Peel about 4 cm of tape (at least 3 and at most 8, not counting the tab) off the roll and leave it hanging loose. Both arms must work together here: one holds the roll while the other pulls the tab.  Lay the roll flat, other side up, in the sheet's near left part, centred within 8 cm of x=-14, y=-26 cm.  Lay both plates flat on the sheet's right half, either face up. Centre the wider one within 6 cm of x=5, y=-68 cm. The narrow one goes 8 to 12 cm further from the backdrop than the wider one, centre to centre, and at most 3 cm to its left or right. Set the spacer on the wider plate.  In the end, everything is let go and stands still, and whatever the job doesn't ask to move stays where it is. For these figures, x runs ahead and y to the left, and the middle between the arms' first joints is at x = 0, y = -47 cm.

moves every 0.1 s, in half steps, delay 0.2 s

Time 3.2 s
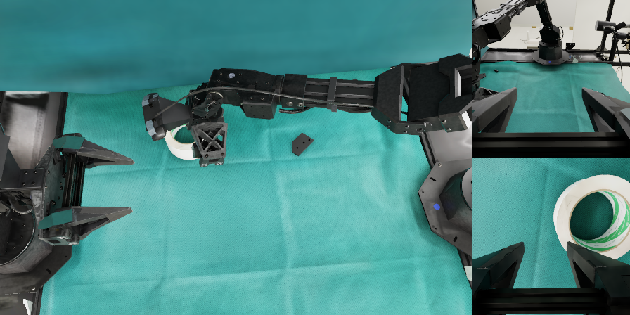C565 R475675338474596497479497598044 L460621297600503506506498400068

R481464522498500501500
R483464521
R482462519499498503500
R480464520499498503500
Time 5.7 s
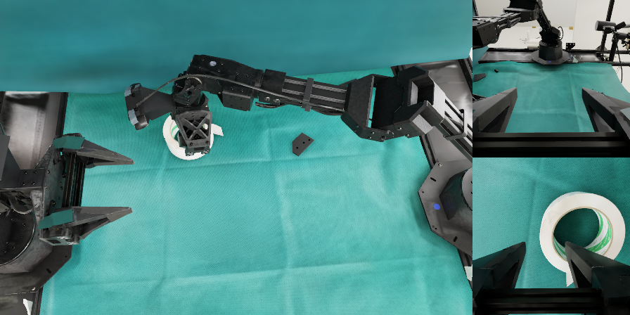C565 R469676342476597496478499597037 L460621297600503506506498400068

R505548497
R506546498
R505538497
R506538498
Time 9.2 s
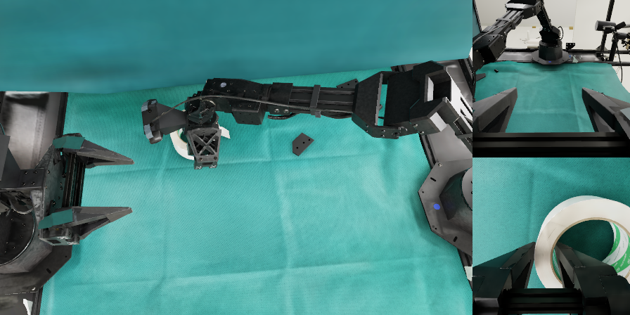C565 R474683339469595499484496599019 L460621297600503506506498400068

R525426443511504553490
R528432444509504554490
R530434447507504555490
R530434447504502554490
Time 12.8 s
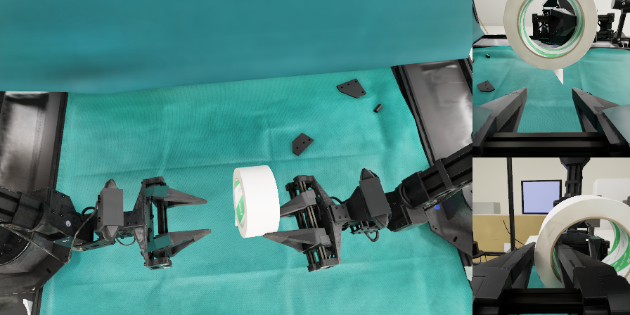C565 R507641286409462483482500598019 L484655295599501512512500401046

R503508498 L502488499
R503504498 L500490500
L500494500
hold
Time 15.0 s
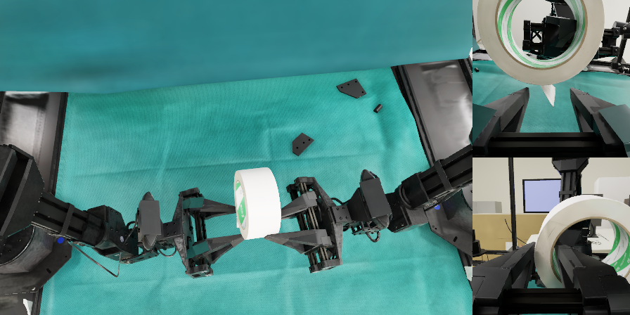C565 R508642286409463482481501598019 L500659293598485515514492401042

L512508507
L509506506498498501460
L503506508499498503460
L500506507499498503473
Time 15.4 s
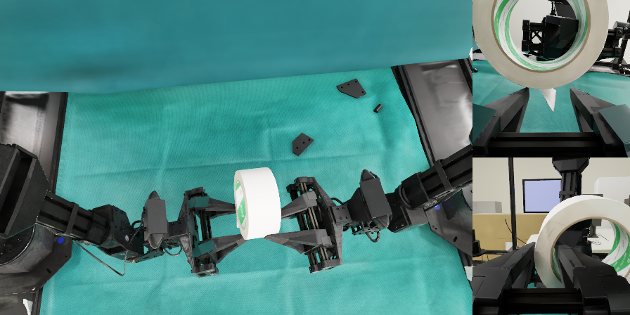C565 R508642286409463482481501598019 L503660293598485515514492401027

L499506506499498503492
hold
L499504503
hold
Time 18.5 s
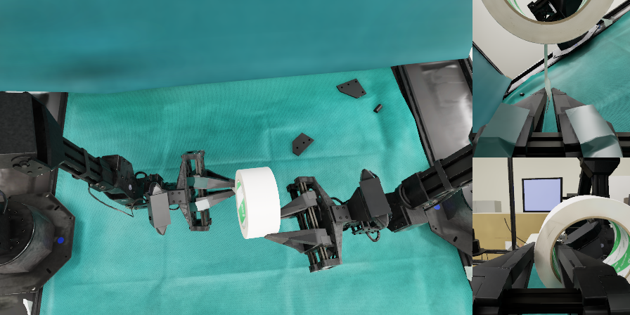C565 R508642286409464483481501598019 L499666312600490499505559420002

L497500514
L498500516
L498500516
L497500514
L498500511
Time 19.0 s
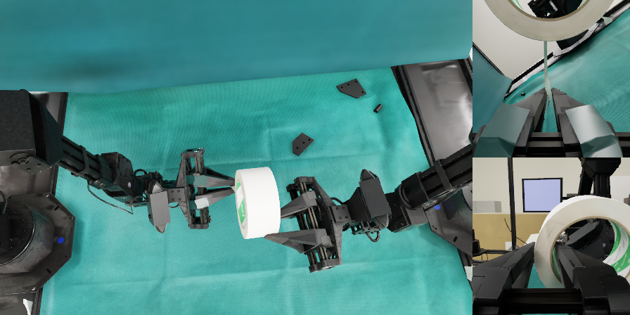C565 R508642286409463483481501598019 L499666313600490500505560420002

L499500506
hold
hold
hold
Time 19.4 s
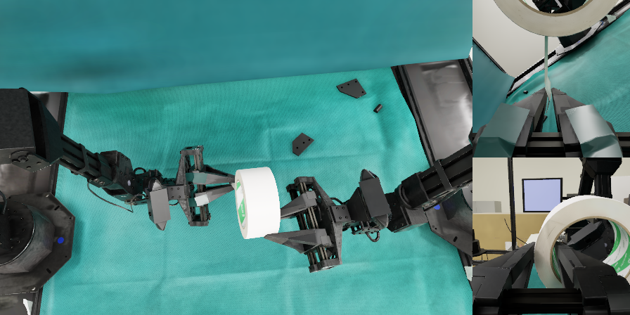C565 R508642286409463483481501598019 L499665314600490501506560420002

hold
L500500500500498500514
L500500500500500500512
L499500496500502500509
R500502514 L502498484
R498502518500506500490 L503498483
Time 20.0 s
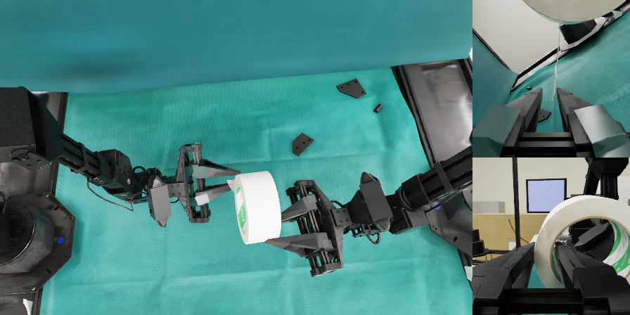C565 R508642283409463480478501598019 L499666316599491504509559420013

R499502517 L501500487
R499504513 L479494485499502498512
R500504507 L456492483499502498512
L447472482489498502523
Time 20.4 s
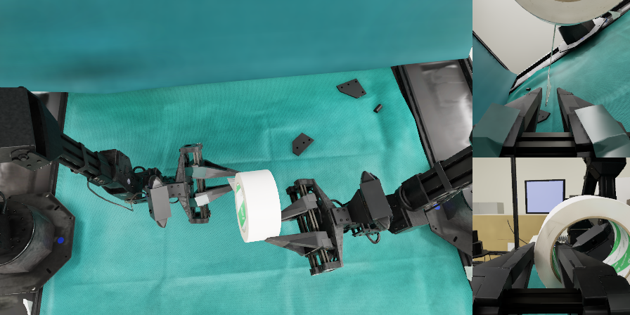C565 R508641285409462482480501598019 L498666315600491502507559420019

L450452482483494504517
R500504500 L470432479472492509509
L488424474464490511500
R500504500 L499418477460488512500
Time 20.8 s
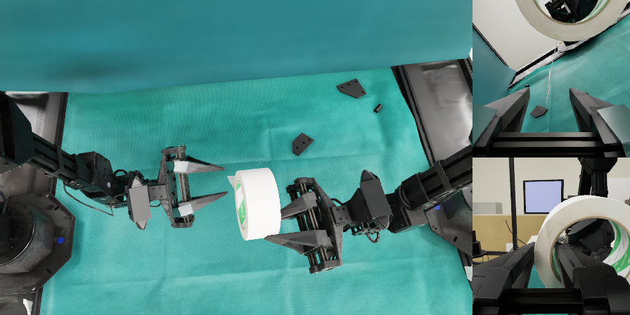C565 R508641285409462482480501598019 L490657311600494506508548413041

L502418477458488513500
L512432485464490511500
L527444490471492510500
L540464500482494505500
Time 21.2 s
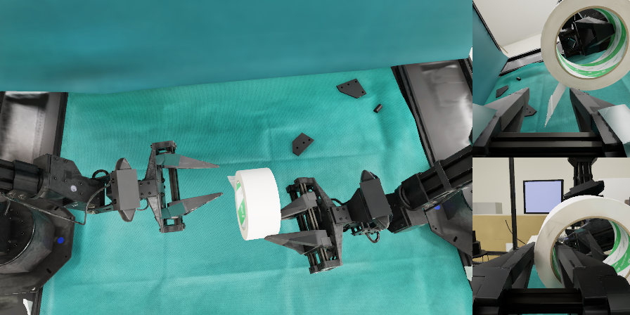C565 R508641285409462482481501598019 L490645307599503512511529405041

L545480504491498501500
L542490506
L537496505
L531496504
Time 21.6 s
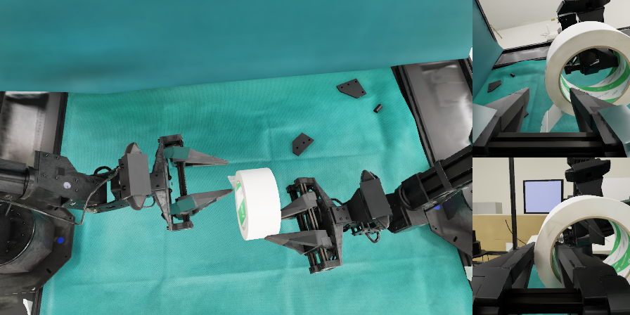C565 R508641285409463482481501598019 L496641307599507514512521403041

L528498506
L525498505
L525498505
L522496505
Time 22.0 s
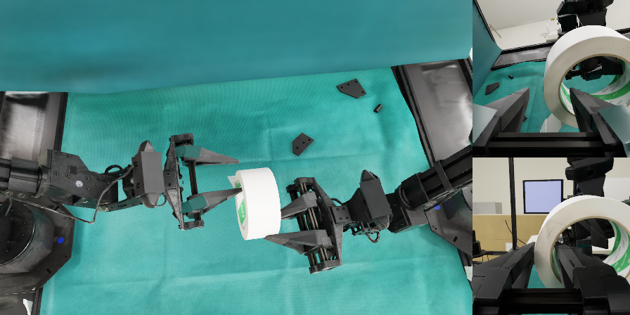C565 R508642285409463482481501598019 L500641308599507514512521403041

L519494504
L519494504
L515494505
L512494504
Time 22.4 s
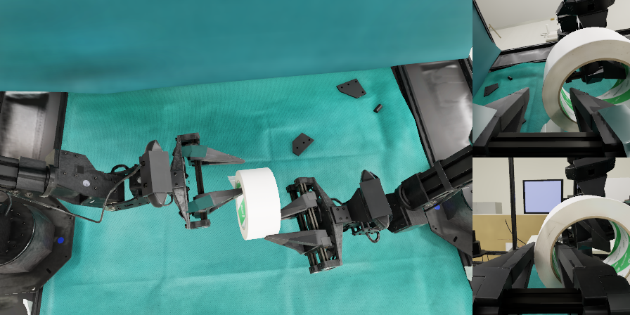C565 R508642285409463482481501598019 L502641308599507514512521403041

L509496503502498499460
L509494503502498499460
L508494502502500499473
R501500494 L508494505502500499480
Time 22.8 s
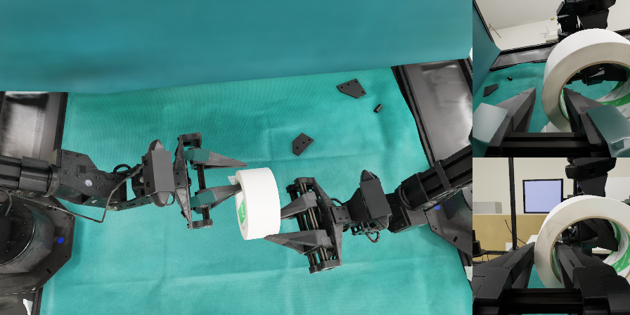C565 R508642286409463483481501598019 L502642308599507514512521403020

R501500494 L508494505502500499480
R499500496 L505494504502498499480
L505494504
L504494507
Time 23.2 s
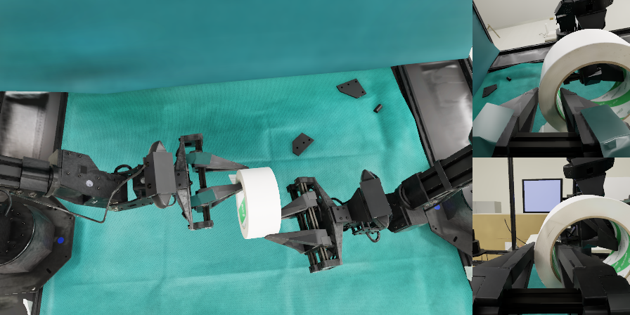C565 R508642286409463483481501598019 L502642308599508513511522403020

L504494502
L504494502
L504494502
L502496503
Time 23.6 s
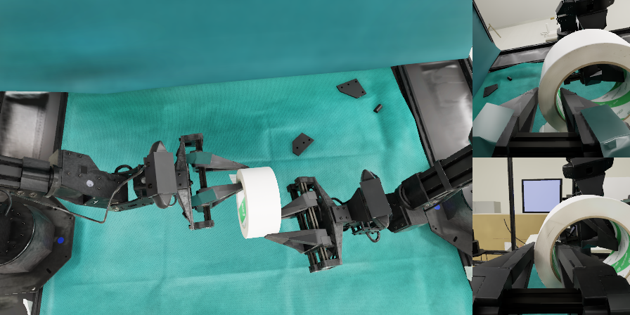C565 R508642286409463483481501598019 L503642308599508514512522403020

L502496503
L502494503
R499500498500500500516 L502494503
R499498498500500500516 L502494503
R499500498500500500513 L502494503
L500496500
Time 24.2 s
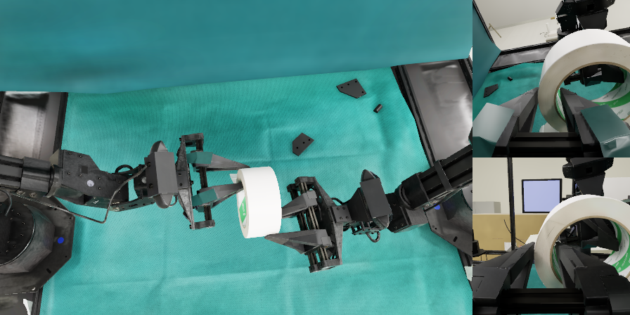C565 R508642286409463483481501598032 L503641308599508514512522403020

hold
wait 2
R519508504500500500507 L488500496
R538516511499500498507 L477500494
R556530528499502491500 L464506488497502507490
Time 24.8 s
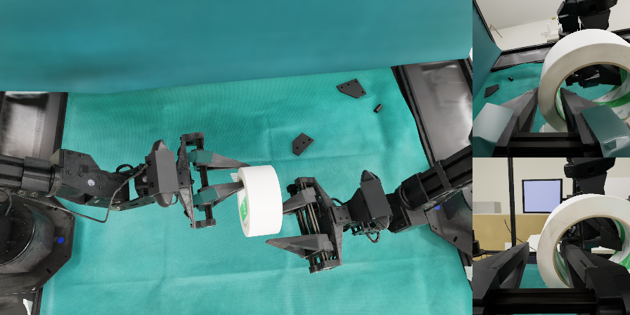C565 R508642286409462483481501598036 L503641308599507514513522403020

R563534542500506486500 L455512482496504512490
R548526540500506488500 L463514484496504512490
R541520555496512483500 L466520477493506519490
R540520565495514477500 L464528471490506525490
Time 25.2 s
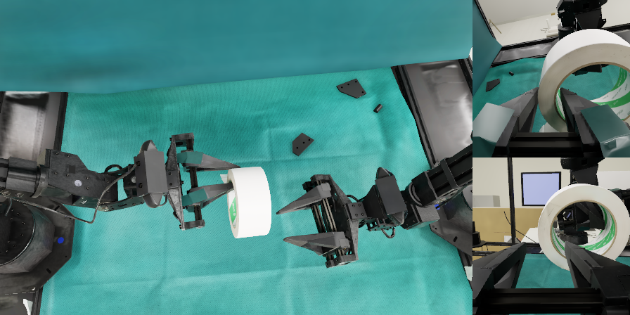C565 R517647290407468484483500599040 L497642308598512514511522403020

R536520562496514476500 L468526469492506524490
R536522570495516474500 L466532467493508529490
R538524573494518473500 L464536466490508533490
R534522564495516474500 L467532471491506530490
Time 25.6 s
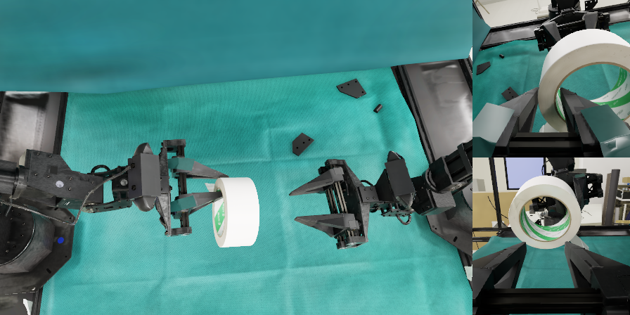C565 R522650300402480492491504600040 L493645304596526511506519402020

R535524565494518473528 L466532470492506532490
R538528569493520471528 L462536467491508534490
R533526562494518476516 L470528469494508528490
R534526564492520474500 L471528471495506529490
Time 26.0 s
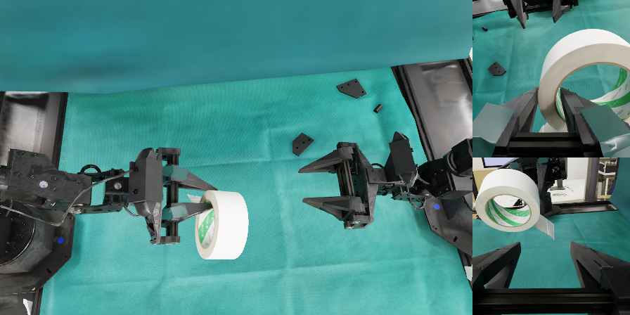C565 R527654311400496502502507600065 L487651300589545506500513401020

R538528569491524472500 L469528468495506532490
R532524556492520477500 L474520471494506528490
R534528559491522475500 L473520470494506528490
R537530567490524473500 L469524468495506532490
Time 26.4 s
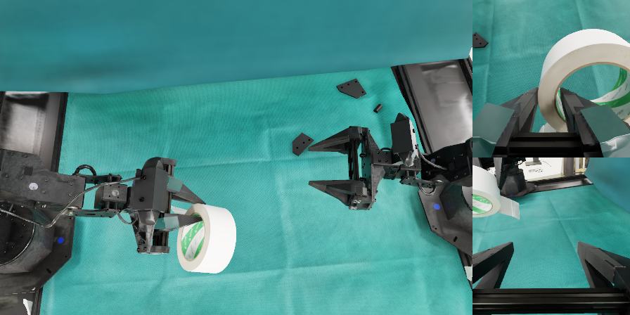C565 R532658322402510514515509598067 L481656295580560502494510401020

R533524557490520478500 L475520473496506527490
R534526559490522478500 L471522471497506528490
R536530562488524474500 L468526469497506533490
R531524551490522480500 L474522474499506527490
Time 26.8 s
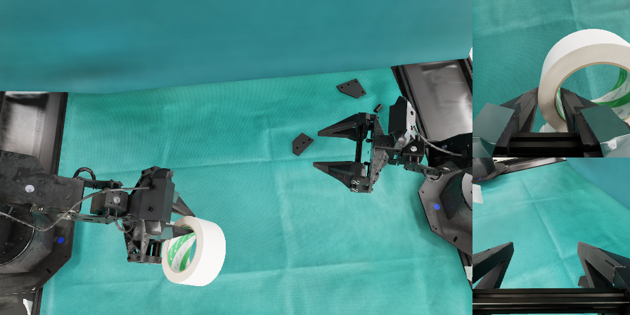C565 R536661331406524525528510596067 L477660292569573498490506401020

R528520558490522480500 L471526471500508529490
R530522564487524477500 L468532469500508536490
R526518557491522482500 L473528473500506529490
R528518561489524483500 L470528472501506531490
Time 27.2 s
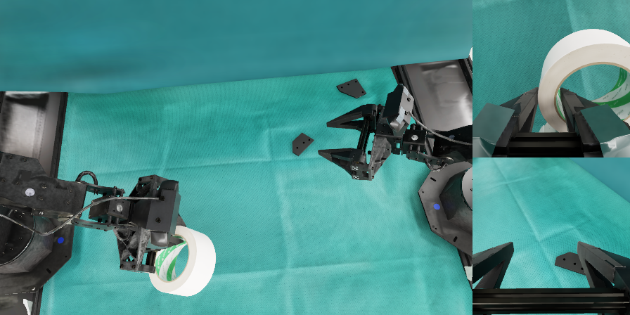C565 R542666341415539534541511590067 L472664287554584495486504401020

R528520565487526480500 L465532472502506537490
R524516556489522483500 L472526475502506529490
R527516559486524483500 L468528473504508531490
R528520565485526481500 L464532471504508536490
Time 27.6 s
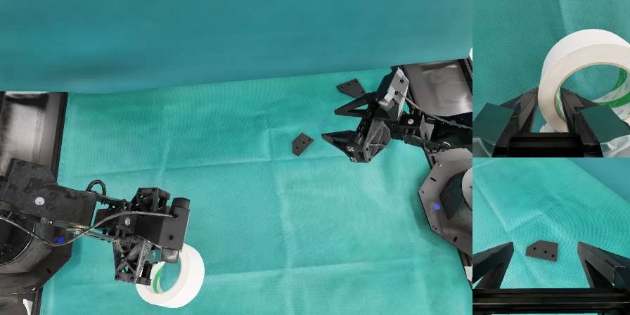C565 R547669351425551542554511583067 L467669283538592495482501402020

R526514557487522484500 L470526476502508529490
R528520558486522483500 L469526475505508530490
R533524565484526479500 L463532472507508536490
R526520555486522483500 L467528476507508529490
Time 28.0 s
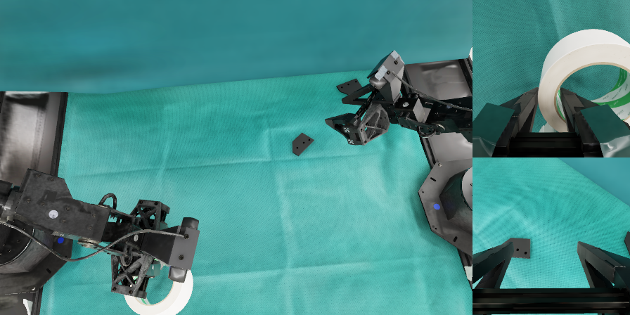C565 R551672359436561546565511575067 L463673279523597495479500402020

R528520558485522484500 L470532479506508524490
R530524564482524480500 L475538483505506523490
R528520558487520484500 L478532488506504520490
R531520559486522483500 L483534489504504514490
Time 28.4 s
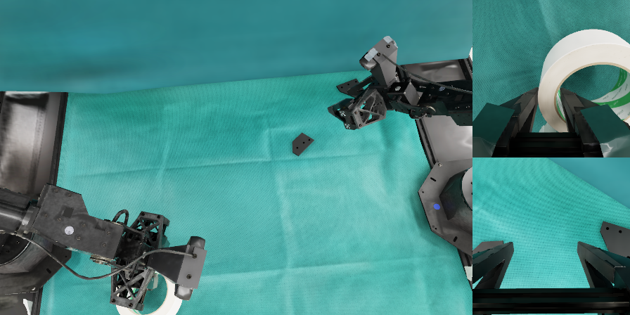C565 R555676369450572548576509565067 L458678276507600498475500403020

R531522566482524480500 L486538493504504509490
R527518556484522487500 L488534496502502506490
R530520557483522485500 L487530499
R530518557483522485500 L484528501502502506490
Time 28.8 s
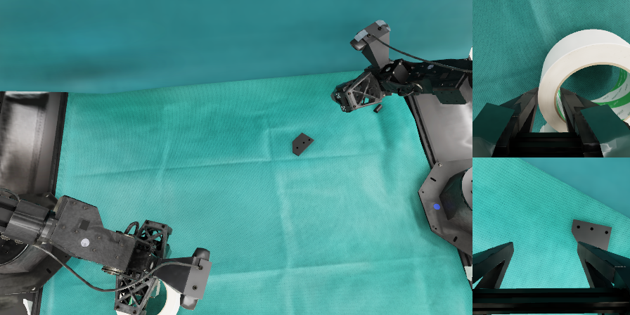C565 R560679379465581547584505555067 L458683274504600499474500403020

R529518555486520485500 L482526502502502506490
R525520546488518489500 L482522502502500506490
R520520537492514491500 L482518502502500506490
R516520532493512493500 L482514502502500506490
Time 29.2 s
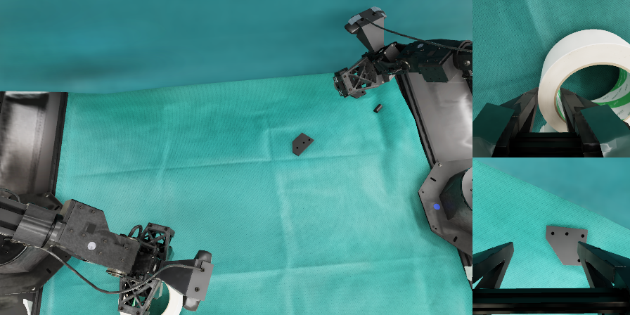C565 R564683387476588542589502545067 L458686274504600499474500403020

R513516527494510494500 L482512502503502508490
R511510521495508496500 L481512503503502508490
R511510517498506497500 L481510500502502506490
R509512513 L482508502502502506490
